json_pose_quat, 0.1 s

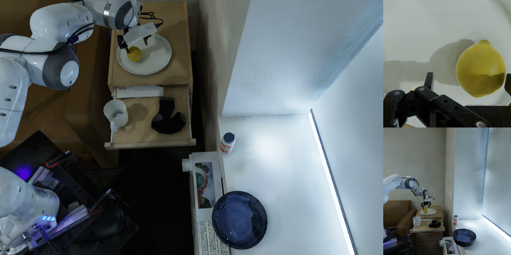R 728 272 68, 2 1 -100, -94 34 -2, 88. Camera 193 -508 1052, 35 29 -89, 65 -76 1
{"arm": {"position": [0.728, 0.272, 0.068], "rotation": [0.013, -0.574, 0.819, -0.002], "gripper": 0.088}}

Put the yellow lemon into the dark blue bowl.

{"arm": {"position": [0.727, 0.273, 0.067], "rotation": [0.012, -0.575, 0.818, -0.004]}}
